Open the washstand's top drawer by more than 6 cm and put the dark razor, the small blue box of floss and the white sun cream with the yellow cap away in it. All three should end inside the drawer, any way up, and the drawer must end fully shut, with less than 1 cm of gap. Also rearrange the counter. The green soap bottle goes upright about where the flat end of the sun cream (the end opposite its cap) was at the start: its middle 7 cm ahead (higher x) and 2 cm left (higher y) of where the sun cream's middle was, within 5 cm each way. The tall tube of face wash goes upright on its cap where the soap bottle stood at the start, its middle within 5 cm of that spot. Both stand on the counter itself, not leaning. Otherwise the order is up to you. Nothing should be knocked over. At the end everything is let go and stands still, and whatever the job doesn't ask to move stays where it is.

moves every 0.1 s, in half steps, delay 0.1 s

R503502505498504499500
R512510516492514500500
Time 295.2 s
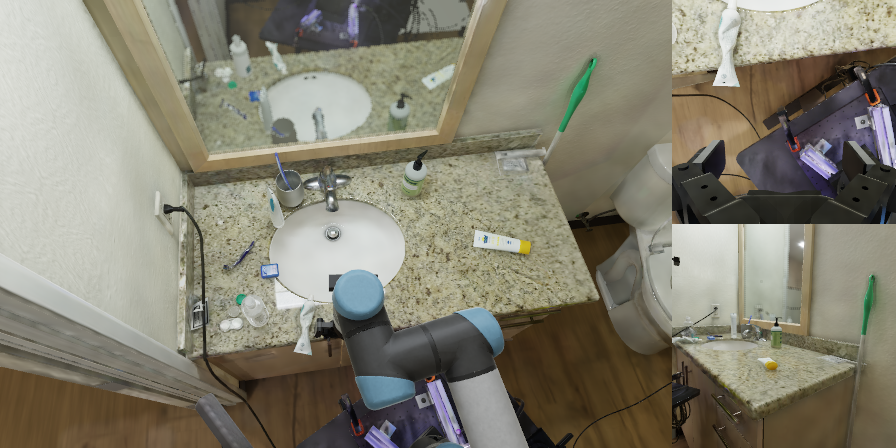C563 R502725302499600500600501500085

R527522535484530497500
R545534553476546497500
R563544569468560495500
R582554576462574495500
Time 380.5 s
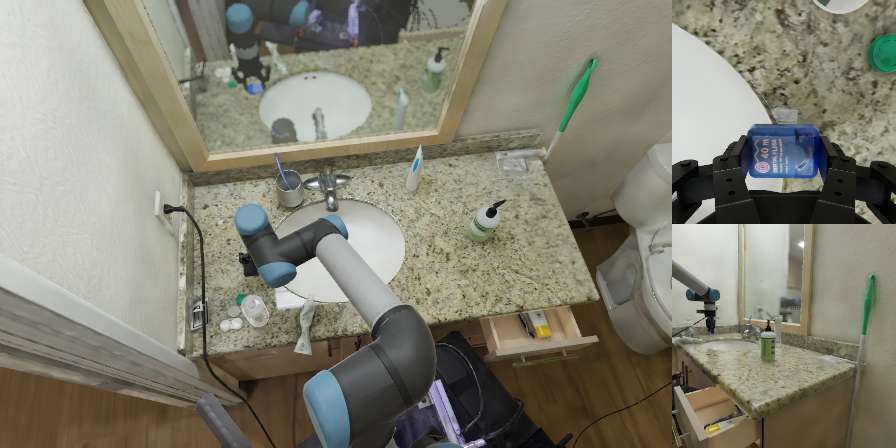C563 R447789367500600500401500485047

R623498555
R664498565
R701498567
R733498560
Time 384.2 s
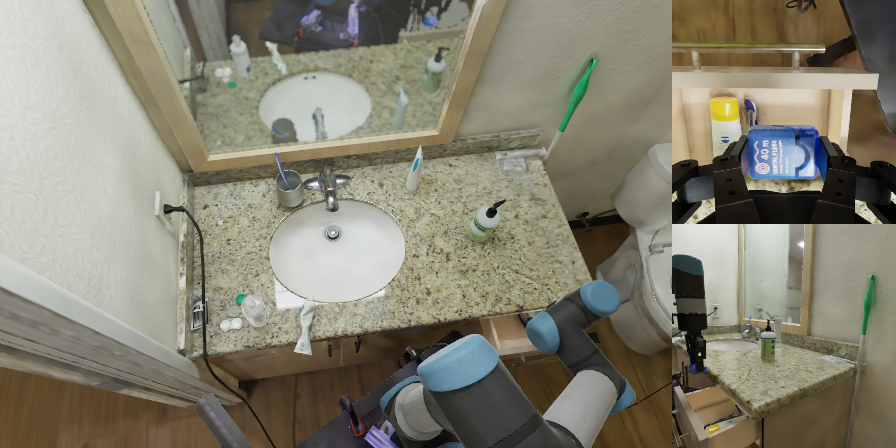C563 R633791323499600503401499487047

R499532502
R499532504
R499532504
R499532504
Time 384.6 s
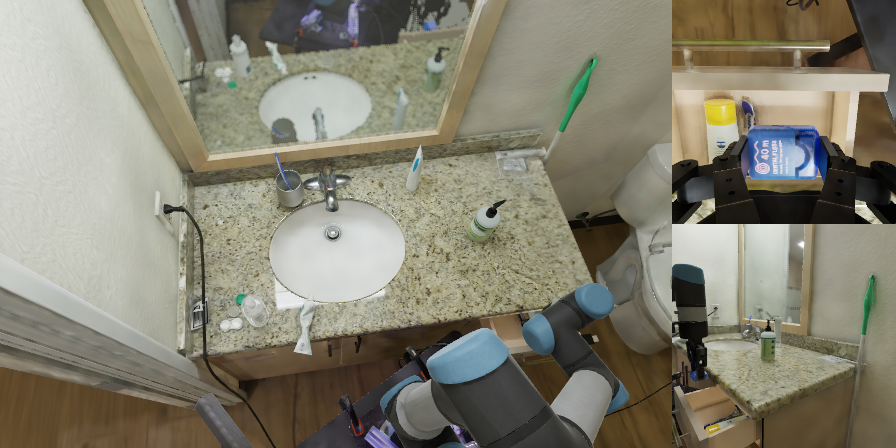C563 R633796323499600503401499487047

R499532502
R499532504
R499532504
R499532504
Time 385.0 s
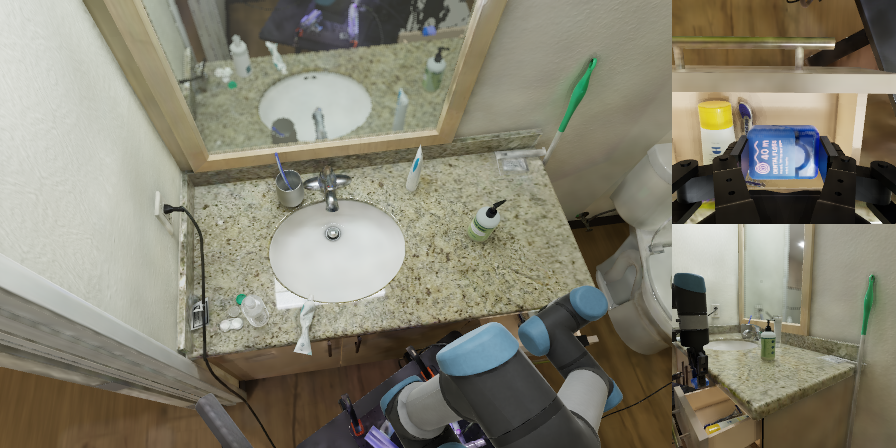C563 R633802324499600503401499487047

R499532502
R498532501
R497532503
R499532504
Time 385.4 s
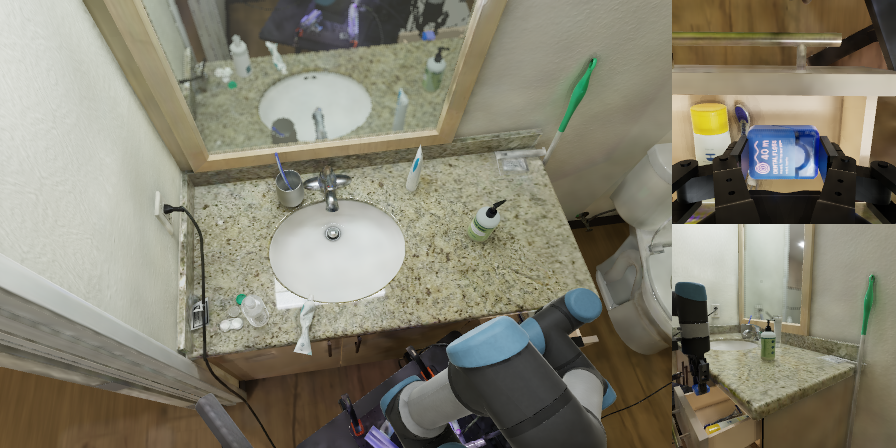C563 R633807324499600503401499487047

R499534504
R499534502
R498532501
R499532502
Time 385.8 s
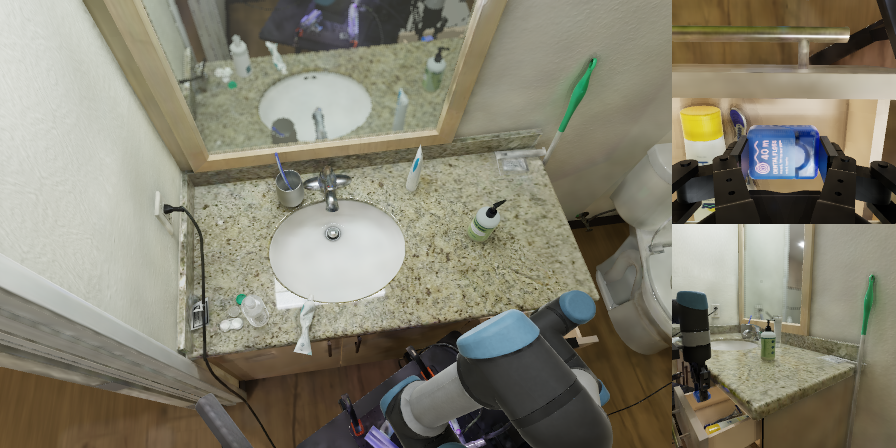C563 R632813324499600503401499487047

R499532502
R499532502
R498532501
R498532501
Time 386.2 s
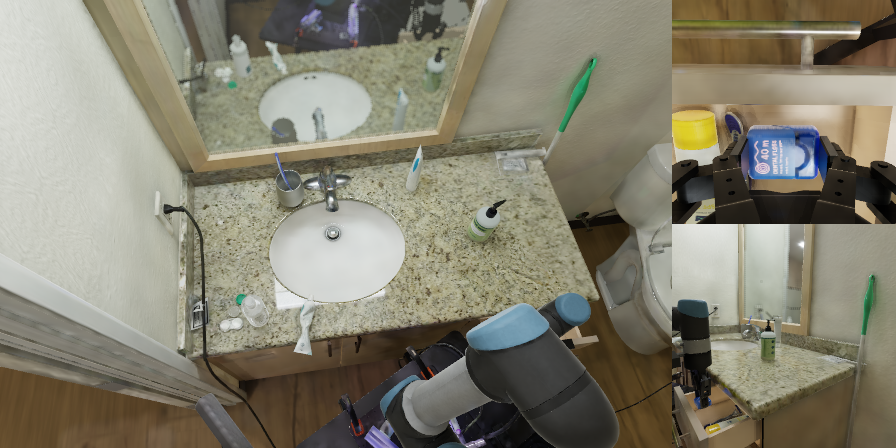C563 R633818325499600503401499487047

R498532501
R500532500
R500534500
R500534500
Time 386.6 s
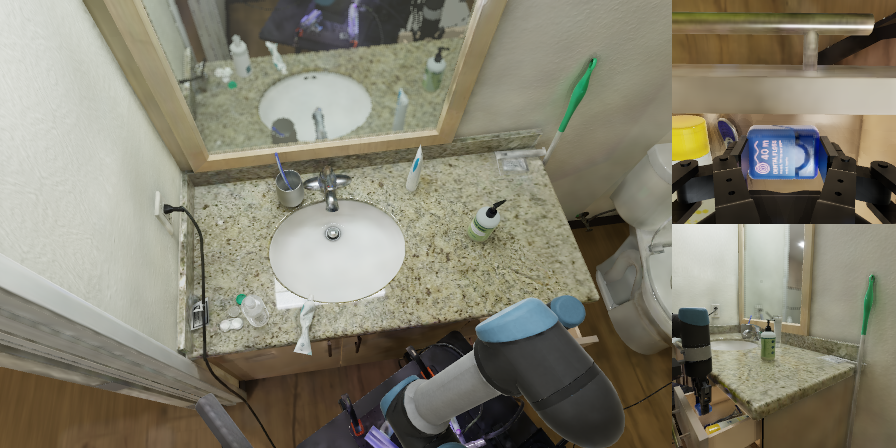C563 R632824325499600503401499487047

R499532502
R499524502501500498514
R498516499501500498513
R498506499500500500513
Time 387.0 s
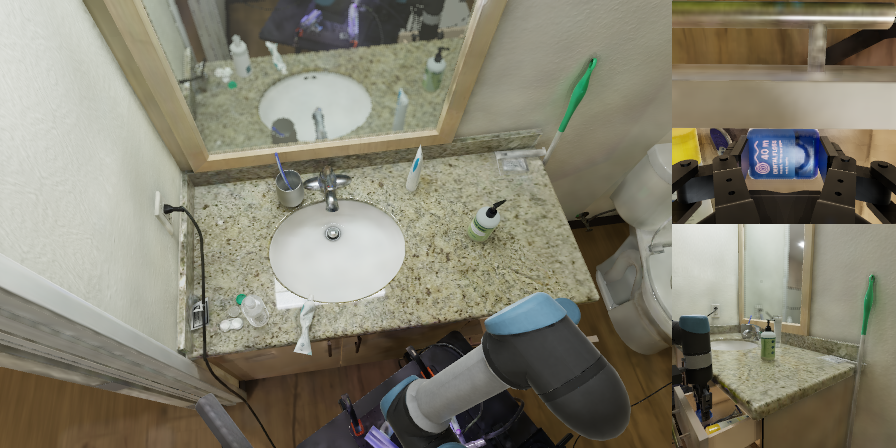C563 R632829325499600504401500487050

R500504500500500500507
R502490501
R504476501
R502466501
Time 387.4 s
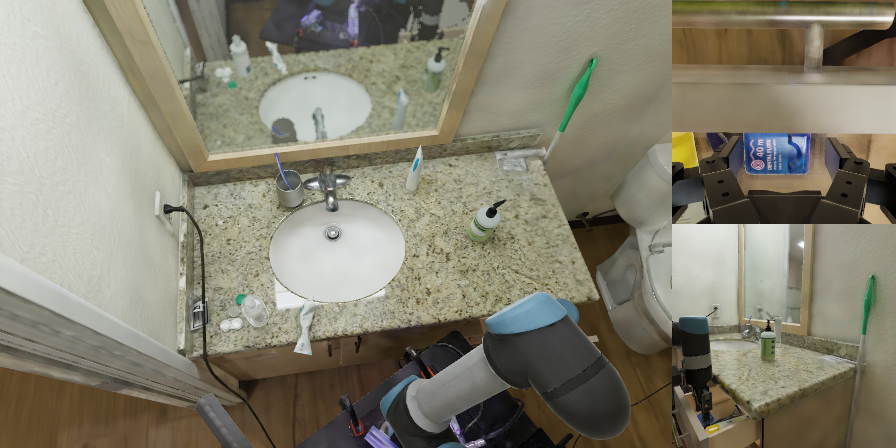C563 R632829325499600504401500487060

R504466501
R506464502498500499500
R508464502
R509462505499500498495
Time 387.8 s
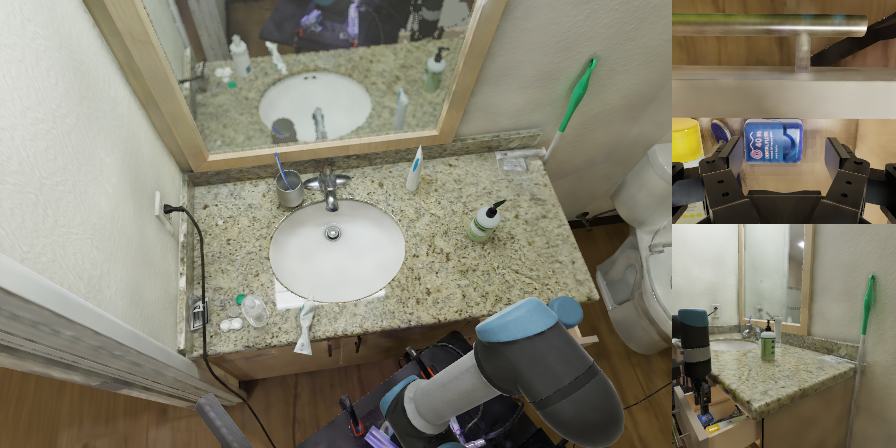C563 R631823324499600503401499487060

R509462505501500498495
R509460505
R511466505
R511466505501500498479
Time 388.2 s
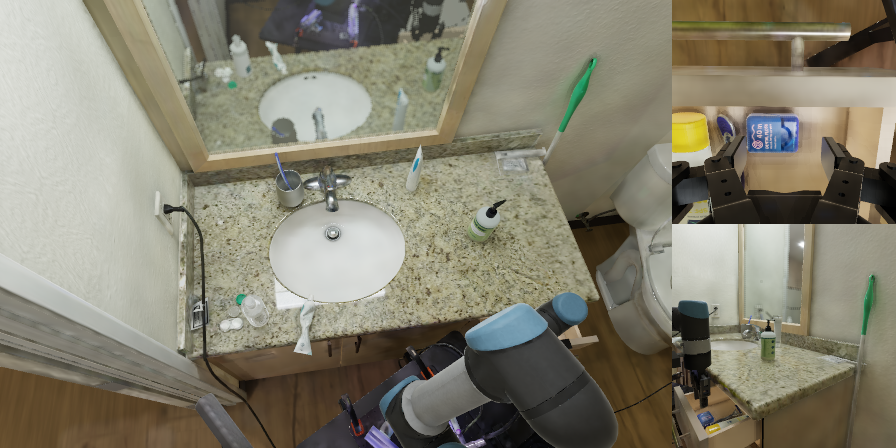C563 R631818324498600502401499487055

R511464505501500498479
R511460505501500496482
R511460505
R510462507
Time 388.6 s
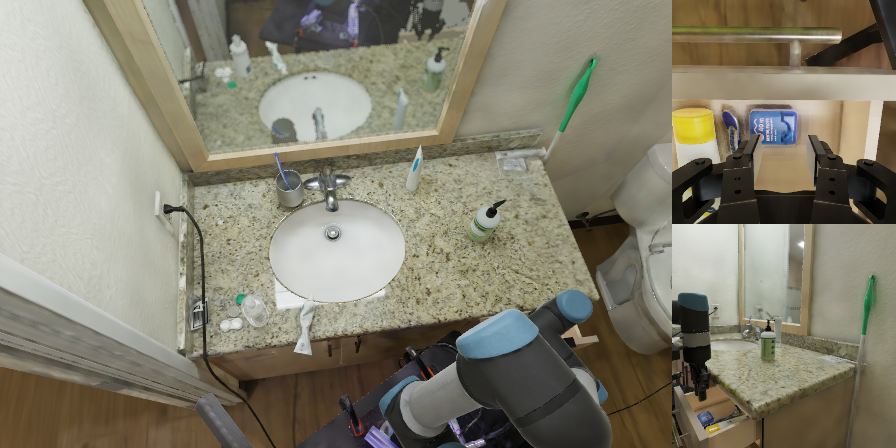C563 R631813324499600502401499487034

R510462507502500499466
R510460507502500499466
R511458505502500499468
R511458505501500498483
